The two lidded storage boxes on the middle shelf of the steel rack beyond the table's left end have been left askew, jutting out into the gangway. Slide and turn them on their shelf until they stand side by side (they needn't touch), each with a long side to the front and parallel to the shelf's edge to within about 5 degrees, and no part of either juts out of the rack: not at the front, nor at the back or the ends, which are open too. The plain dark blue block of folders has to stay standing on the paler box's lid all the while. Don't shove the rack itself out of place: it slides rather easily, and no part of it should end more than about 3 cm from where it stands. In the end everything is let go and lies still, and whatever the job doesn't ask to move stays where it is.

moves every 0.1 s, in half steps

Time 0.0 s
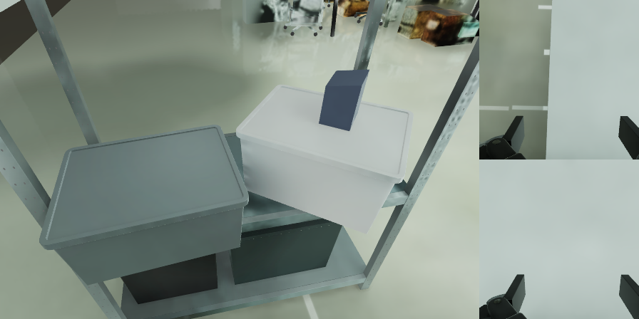C540 R773585046546588507516499401087 L723586316546589508520498402087

L488504512498498498460
L475506527496496496460
L449514553494494492460
L432518570492492488460
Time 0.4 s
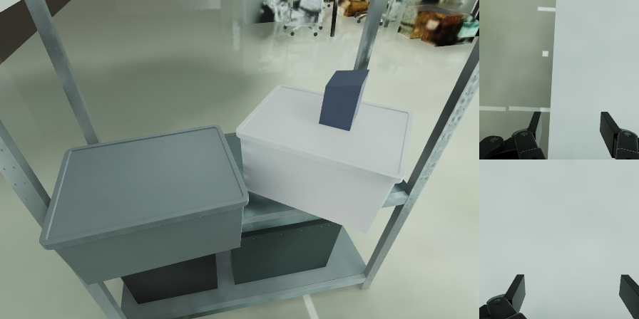C540 R773585046546588507516499401087 L718587322548587507523495403052

L410524594488488484460
L399526607486486482460
L391528617486484482467
L391528617486484482481
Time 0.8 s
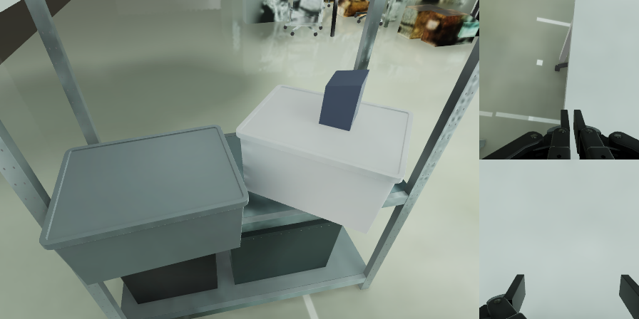C540 R773585046546588507516499401087 L700592340556582504530484406004

L393526617486484482493
L393526619486484482500
L393526619488482484500
L393526621488482484500
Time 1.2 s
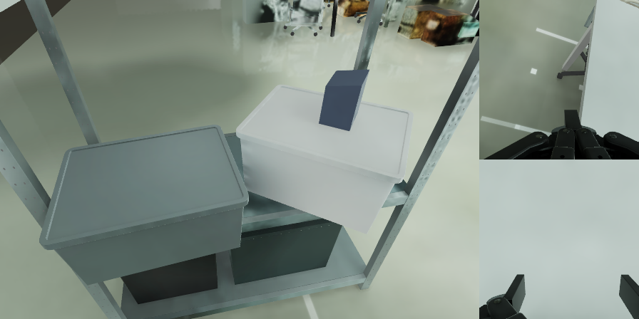C540 R773585046546588507516499401087 L680597362564576503537472411000

L395524621488482486500
L397524625486484486500
L399522627484484490500
L399522629484486490500
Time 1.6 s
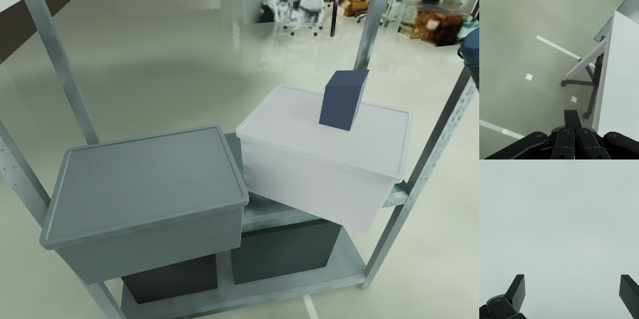C540 R773585046546588507516499401087 L662601384570572503543461419000

L405518628484486492500
L407518628486486494500
L419514624484488498500
L427514620484490502500
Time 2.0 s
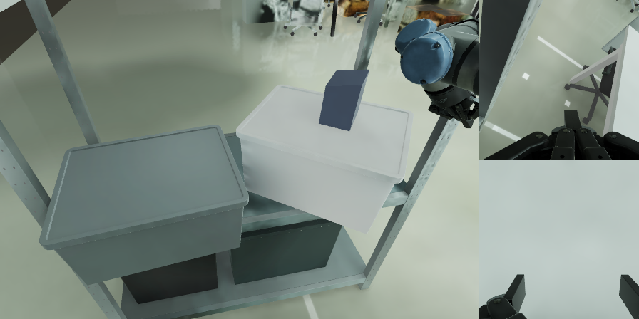C540 R773585046546588507516499401087 L646604407571570502548453426000

L441512612484492504500
L451512605484494506500
L463514601484492508500
L472516597482492510500
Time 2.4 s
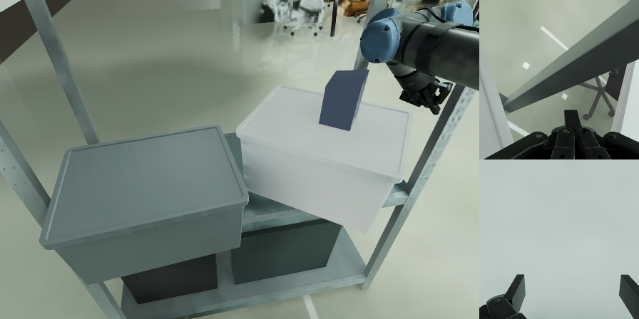C540 R773585046546588507516499401087 L638606425568573498554448434000

L486520590482488512500
L494524588484486516500
L506528574484484518500
L512528564486484518500
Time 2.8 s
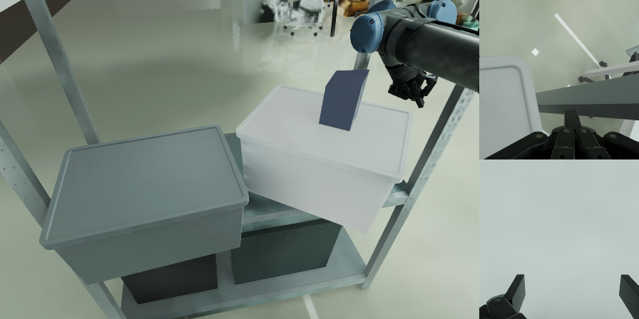C540 R773585046546588507516499401087 L637610439562578496563447443000

L515526548486482516500
L515526540488480516500
L515524528488480516500
L517522522488480516500
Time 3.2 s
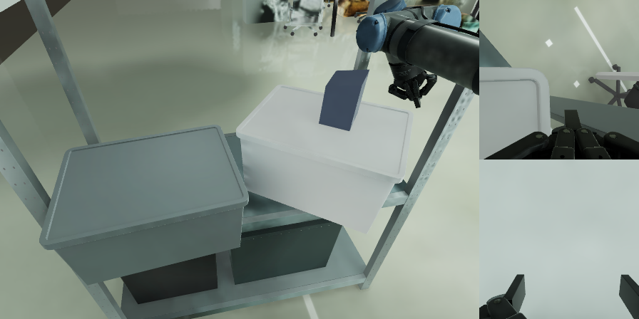C540 R773585046546588507516499401087 L640615447553585497576451457000

L516520514490480514500
L516522510490480514500
L516520504490480512500
L516516502490480514500
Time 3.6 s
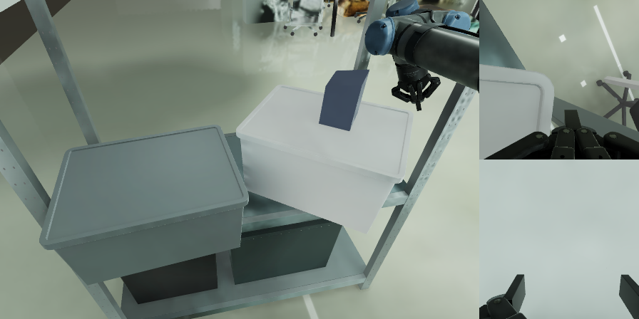C540 R773585046546588507516499401087 L643619448546589497584456470000

L516514498490480512500
L516514498492482514500
L516512496492484510500
L514510496494486510500
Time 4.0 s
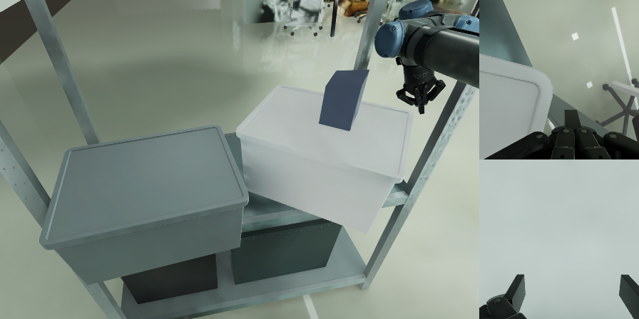C540 R773585046546588507516499401087 L645622448539592497590461482000

L508504496496492506500
hold
hold
hold
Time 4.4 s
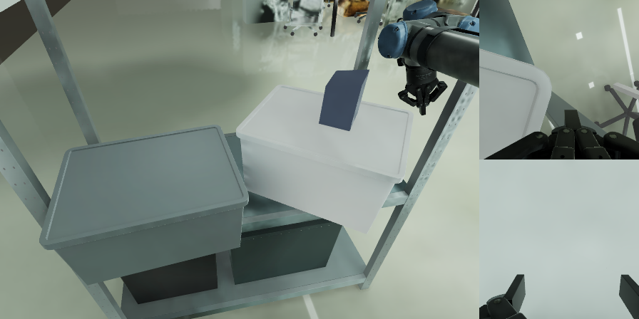C540 R773585046546588507516499401087 L646622447537593497592463485000

hold
L502510498500500504500
L504524496502500506500
L506538494502500510500
L506540492502500510500
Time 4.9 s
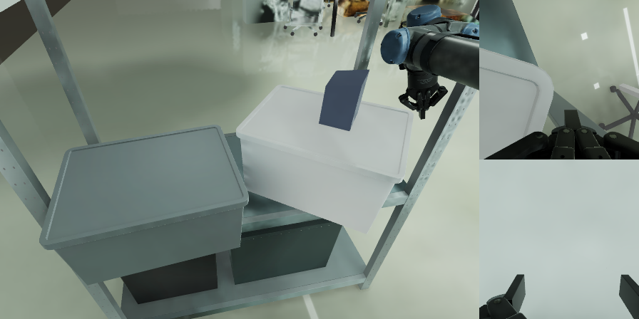C540 R773585046546588507516499401087 L647626447533594498593467484000

L498534496500500510500
L490526502500498508500
L484514512
L484512516
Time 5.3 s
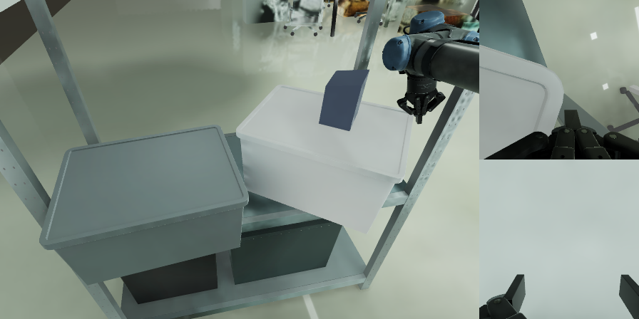C540 R773585046546588507516499401087 L645630447529596499594471485000

L485508526502498504500
L483506530502496506500
L479506541504494508500
L479506547502494508500
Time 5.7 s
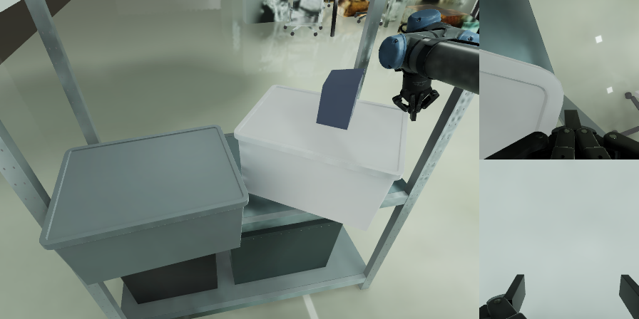C540 R773585046546588507516499401087 L643630453526597501596474486000

L475508553504494510500
L473508555502494512500
L471506555504494512500
L471506557502494510500
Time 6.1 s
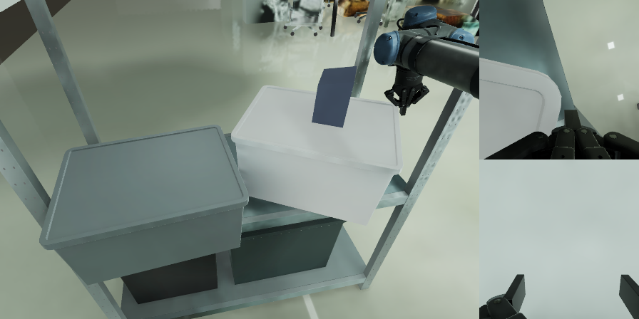C540 R773585046546588507516499401087 L639631461520598503597480489000

L471506555504492508500
L469506555502492506500
L467506553502492504500
L465504555502494500500
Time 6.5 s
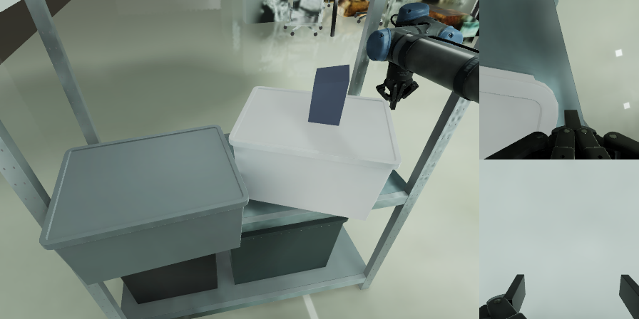C540 R773585046546588507516499401087 L634631472516598507599485493000

L467506547502494500500
L471506541502494500500
L483506522
L488506510
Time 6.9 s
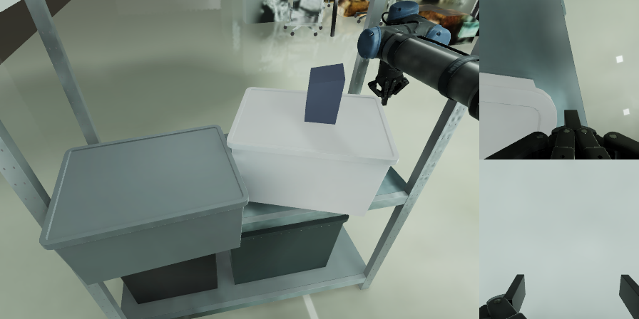C540 R773585046546588507516499401087 L630631479516598509599485495000

L496506500
L496506500
L496506500
L496504500
L496504500
L496504500
L496504500
L496504500
L496504500
L496504500
L496504500
L504494488502500498500
L509486476
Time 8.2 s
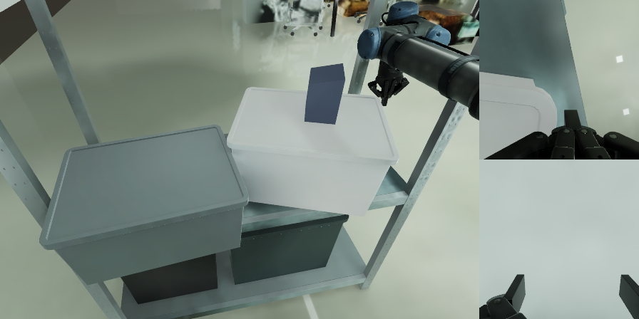C540 R773585046546588507516499401087 L630631478516598508599485496000

L513470450510500494500
L512460434514500494500
L502458412520500489500
L492460408520498491500
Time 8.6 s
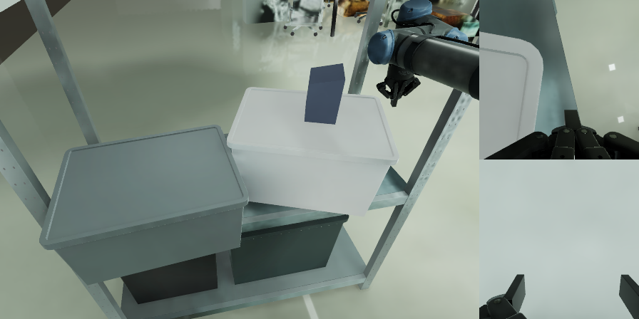C540 R773585046546588507516499401087 L632626467520597515598481494000

L477466401522498491500
L471470401520498491500
L461476399520498493540
L457478401518498494540
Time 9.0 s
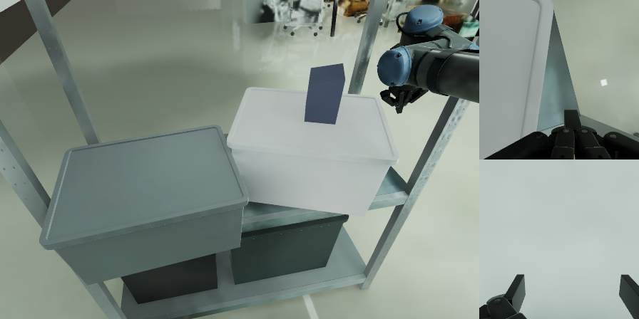C540 R773585046546588507516499401087 L626620447525592529597476493006

L451480399518498498540
L449482399516498498540
L445484395518498500540
L443486393518498502540
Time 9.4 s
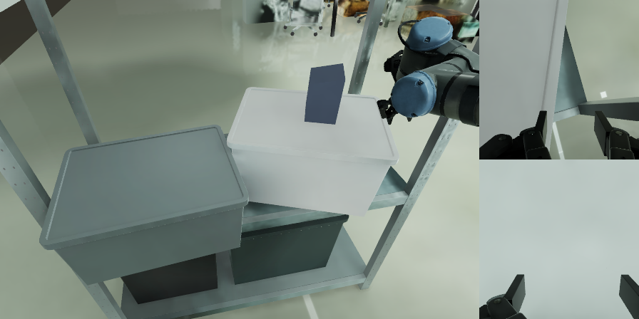C540 R773585046546588507516499401087 L617617428526589539597476492053

L437490388520498503540
L435494386518498506528
L427504384520498505517
L425512386520500507505
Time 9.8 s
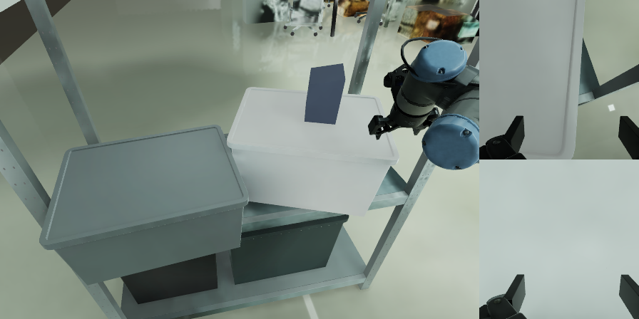C540 R773585046546588507516499401087 L605617408522584549597480490087

L421534394522500507500
L424548404524502509500
L426576430524502509500
L431592450524504511500
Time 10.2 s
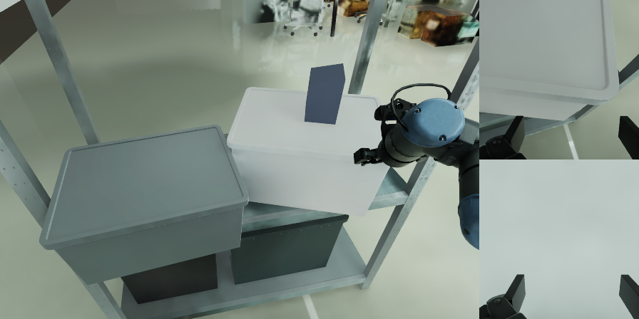C540 R773585046546588507516499401087 L591627392518577561598487487087

L439608480520504509500
L446612493520504507500
L456610513518504506500
L462608519516504506500
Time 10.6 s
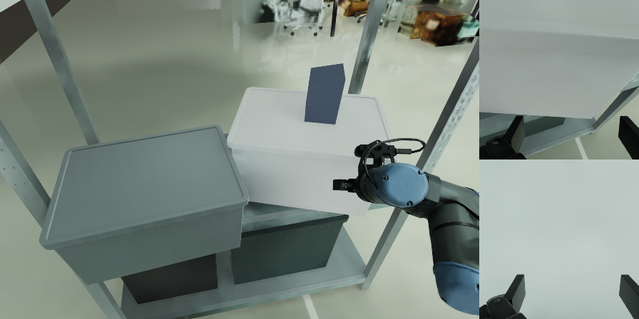C540 R773585046546588507516499401087 L582644391516571569598494483087

L469600529514504506500
L473594531514504506500
L481572528512504504500
L487554524508504504500
